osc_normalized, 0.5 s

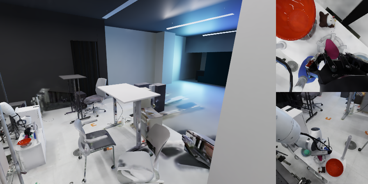R 596 1 40, -14 -14 -98, -67 74 -1, 38. Camera 1112 -2466 1274, 52 81 -26, 84 -54 0

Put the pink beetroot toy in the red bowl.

[-0.038, -0.337, 0.354, 0.084, -0.094, -0.006, 1.00]
